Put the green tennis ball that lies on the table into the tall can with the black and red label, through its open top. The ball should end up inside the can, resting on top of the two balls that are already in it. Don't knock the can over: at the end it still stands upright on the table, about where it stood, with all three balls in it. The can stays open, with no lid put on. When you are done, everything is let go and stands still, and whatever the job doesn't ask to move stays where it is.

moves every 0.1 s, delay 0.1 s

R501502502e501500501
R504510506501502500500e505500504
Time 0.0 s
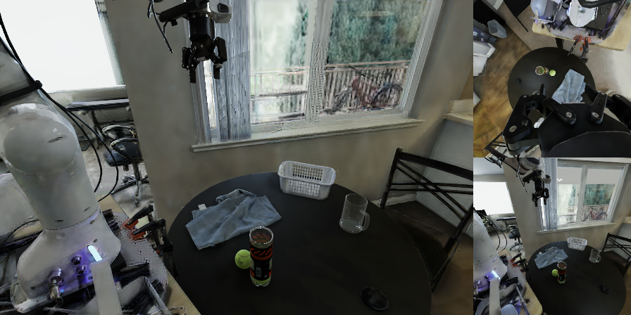C527 R477531424499595467416517551087e402457355

R508521513502504500500e511500509
R513536522504507500500e519500514
R516552529505510501500e527501521
R518566535507514501500e534503527
R519578539507517501500e539506533
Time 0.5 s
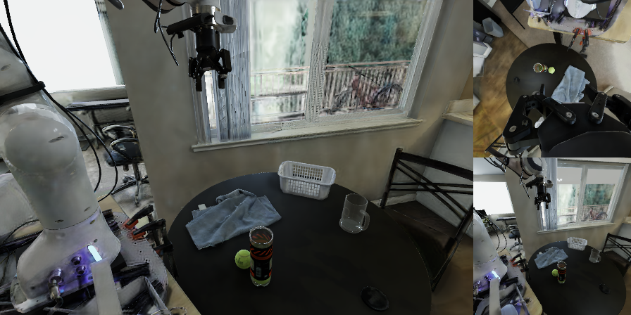C527 R481541430498595470419516556087e406457359

R519588541507520501500e543509538
R518597539507523501500e546513543
R516605536507526500500e547518547
R515612530506529499500e547523550
R514617522504531498500e546529552
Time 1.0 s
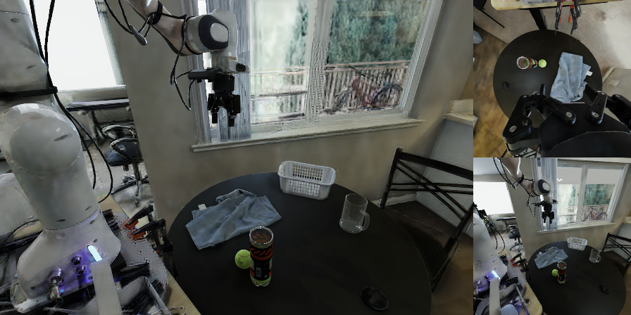C527 R487575443492598480435510575087e420461373

R512619513503532497500e544534554
R511619503502533495500e542539554
R510618492501534493500e538544554
R510613480499534491500e533548552
R510607470498534489500e529551550
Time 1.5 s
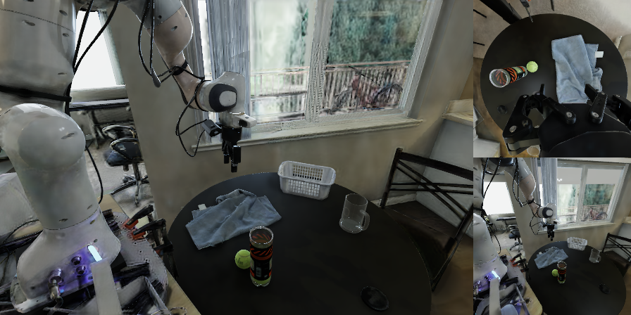C527 R491620444491599487469509595087e435473392

R510599461497533488500e524553548
R510590454497531486500e519554544
R511579449497528485500e515554541
R511568446497525484500e511552536
R511556446497523484500e507549532
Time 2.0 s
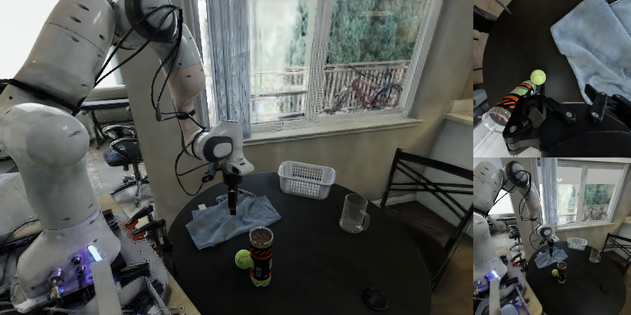C527 R494655428501599486508514599087e444492408

R511545448497520484500e504545527
R511535453497516485500e501540523
R510525460498513487500e499534519
R509517469498510489500e498526515
R507510480499507492500e497517510
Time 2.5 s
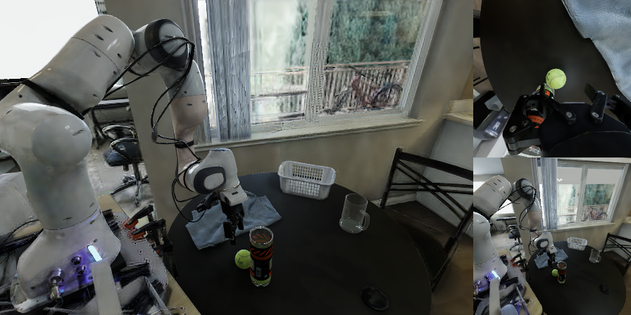C527 R497671410514597481531514594087e447507416

R505504489499504495500e497509506
R504500496500502497500
R503498499
R503497500
R502497500
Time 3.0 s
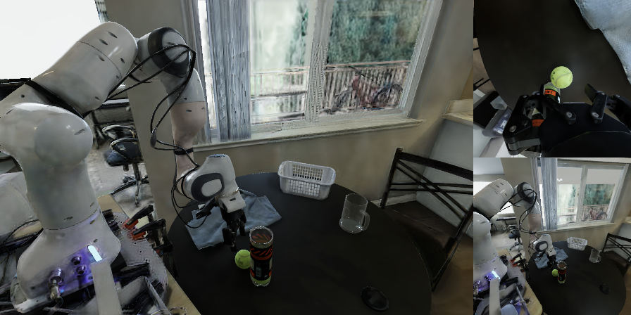C527 R498674406517596480536513592087e446511418

R502497499
R501498499
R500498499
hold
hold
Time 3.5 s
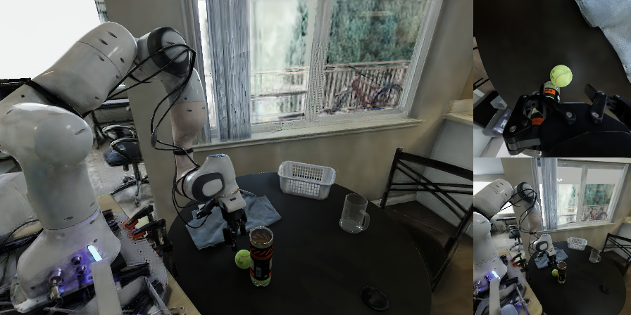C527 R499673406518596480536512592087e446511419

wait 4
R502508498
R503517497
R504527495
R506536493
R508539494
R509539496
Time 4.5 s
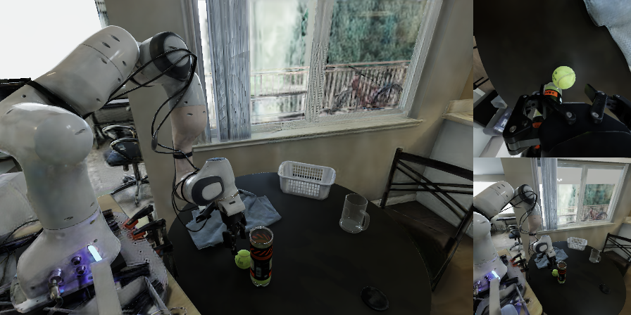C527 R499677404519596479536513592087e447515419

R508534499
R507529501
R506522503
R504516504
R503513504
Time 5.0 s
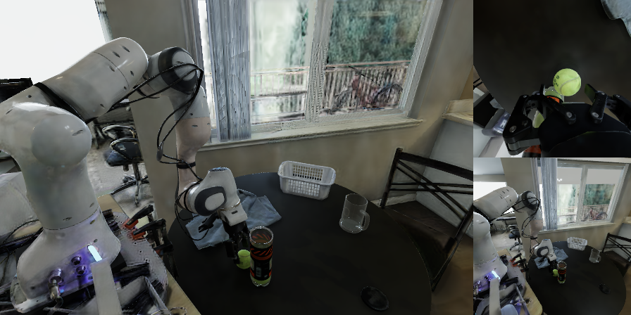C527 R500685402519596478536514592087e450523420

R502511504
R502510504
R502510504
R502509503502501501460
R502507501501501500460
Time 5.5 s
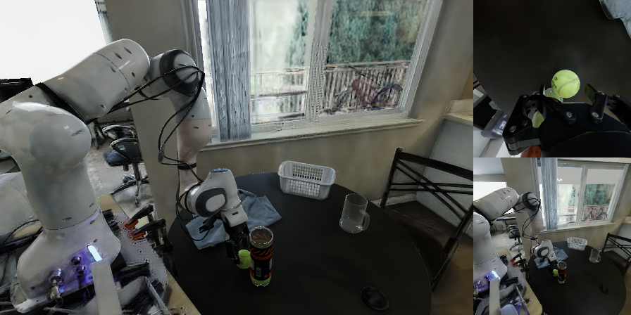C527 R501686403519596479537513592086e451524419

R501504500500500500460
R500501500500499500460
R498488502500499500460
R497476503500499500460
R495455505500499500460
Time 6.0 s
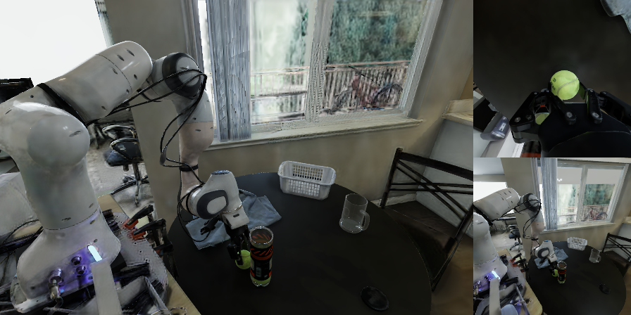C527 R501688403519596480537512592060e452524419

R492434505499499501460
R490415504499499501460
R487427500498499502490
R482423498497500503490
R480421496499500505490
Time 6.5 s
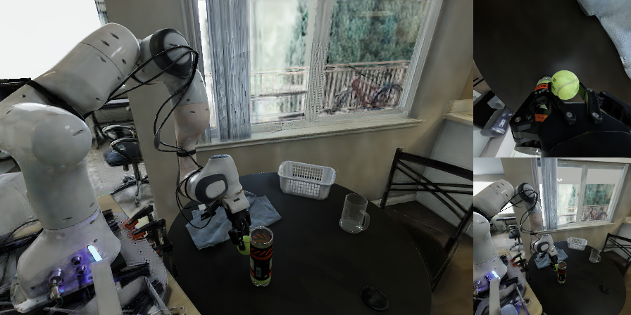C527 R504671407521596482537509592059e448510417

R481414494500500507490
R481431494501500507490
R481427492504500509490
R481424491506500511490
R487419485508499512490
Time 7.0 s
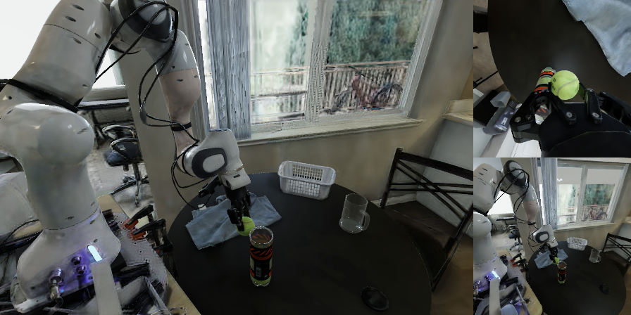C527 R503649407518597484538508592059e441489407

R493413480511500514490
R491432482509500511490
R496450476508499510490
R498469473507498509490
R501483472506498510490
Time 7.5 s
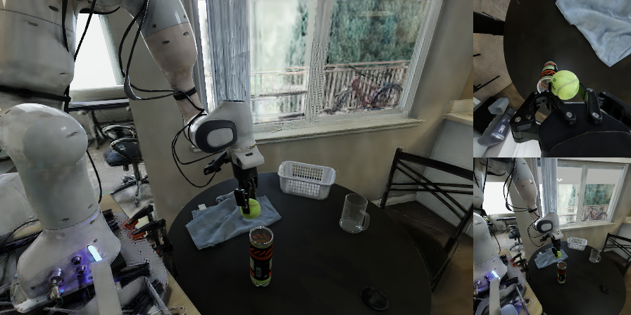C527 R509626401509599493538503592059e438471386

R499490479505499508490
R500497485505500507490
R499501492504500506490
R498504495504499506490
R499506495503499506490
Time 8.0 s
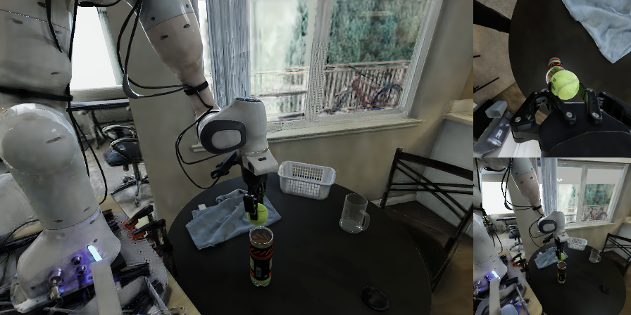C527 R513624391505600497538501593059e441469378

R499507496503500506490
R497507498503500506490
R496507500502500505490
R496507501502500505490
R496507501502500504490
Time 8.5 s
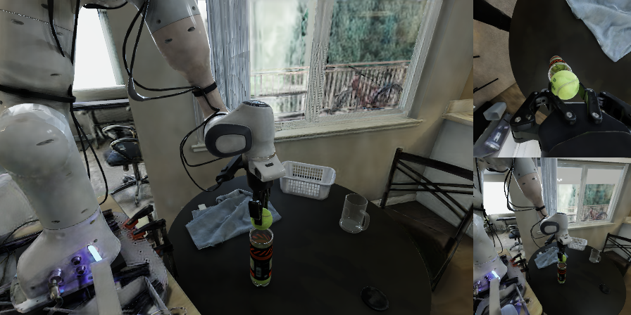C527 R516626388503600498537500593059e444471377

R496507500502499504490
R495506501502499504490
R494504502502500504490
R493502505502500503490
R492501506502500503490
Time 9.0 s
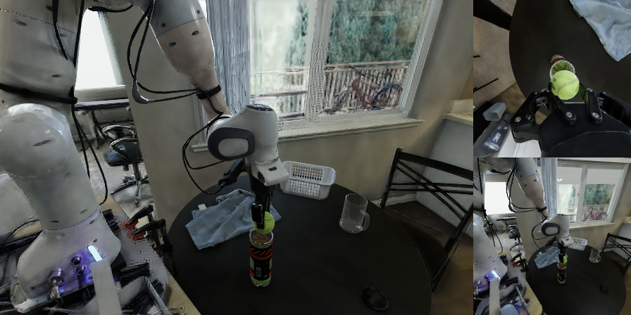C527 R517628386503600498537500593059e446472377

R492501507502500503490
R492501506502500503490
R492501505501500503490
R494500503
R497499502
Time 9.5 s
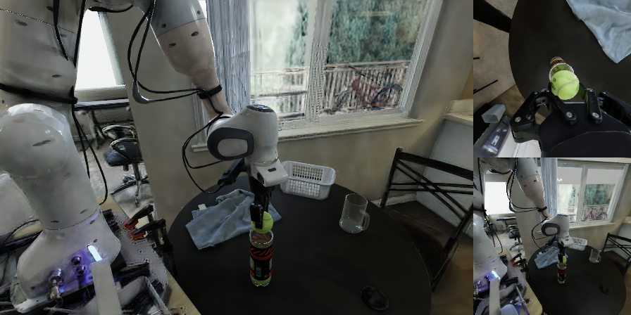C527 R516628387501600500537500593059e446472378

R499499502
R499498502
hold
hold
R500499498
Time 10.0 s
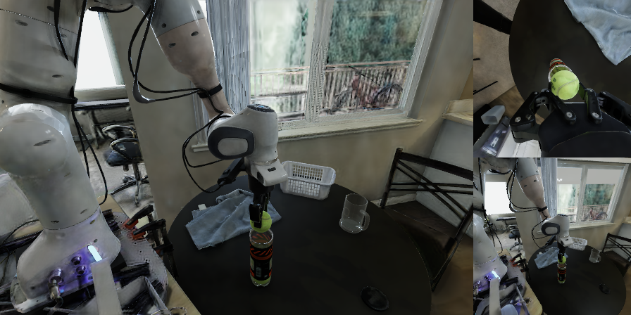C527 R515628388500600500537500593059e446472378

R500499498
R500499498
hold
hold
hold
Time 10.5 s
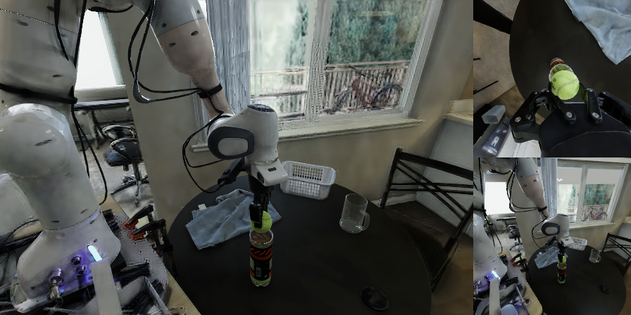C527 R516628388500600500537500593059e446472378

hold
R500507500
R500514500
R500522499
R501529500
R504526499
R507526498
R509524498
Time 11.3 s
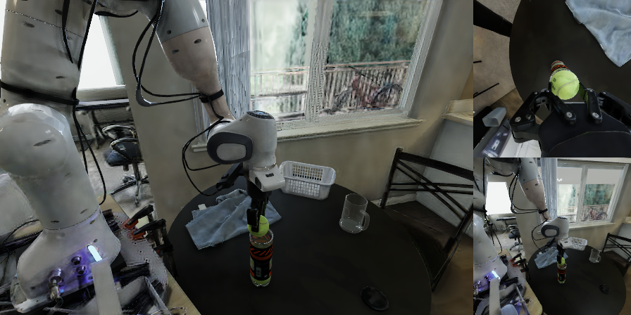C527 R513633388498600499538501592059e448475380

R509522498
R509520499
R509519499
R508518499
R508515499
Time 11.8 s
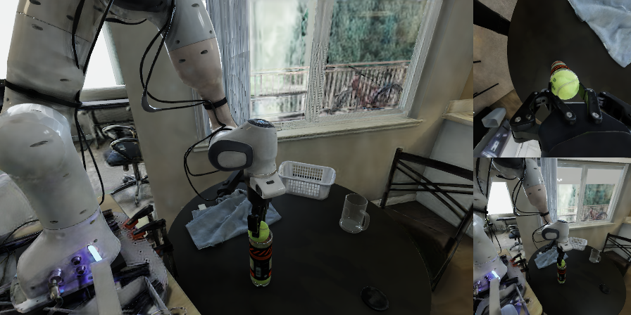C527 R514638388498600499538502592059e452478381

R507515499
R507515499
R507513499
R507511499
R506509499
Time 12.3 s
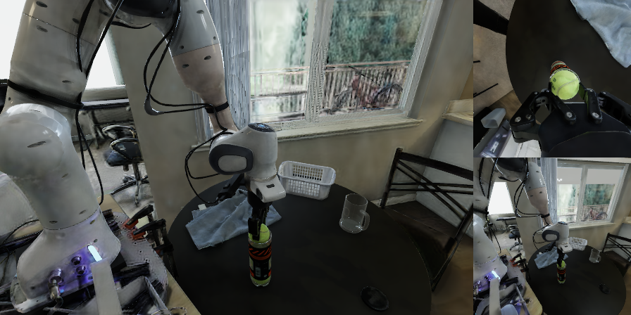C527 R514641388498600499538502592059e454480382

R506508500
R505507499
R503505499
R502503500
hold
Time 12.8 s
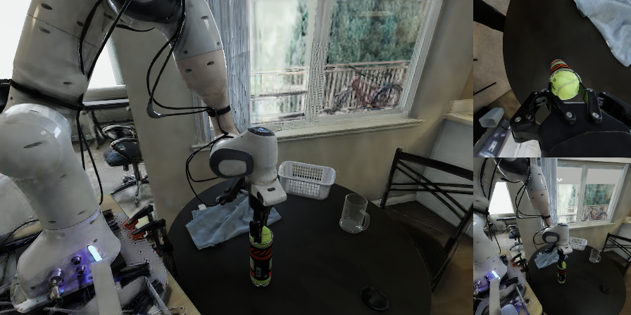C527 R516643387500600500537501593059e456482381

hold
R500499501500500500529
R499499500500500500529
R499498499500500500529
R499497499500500500521
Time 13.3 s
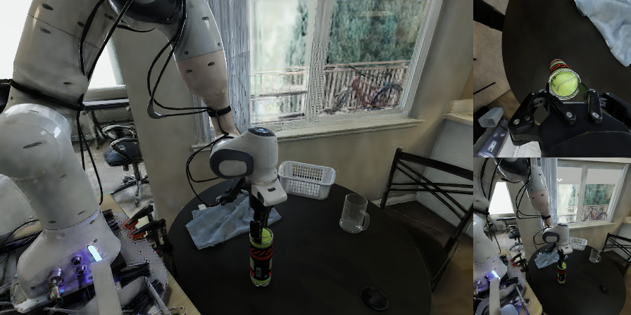C527 R516643388500600500537500593072e457482381

R499488499500500500512
R499479499
R499462499
R497446499
R492440500
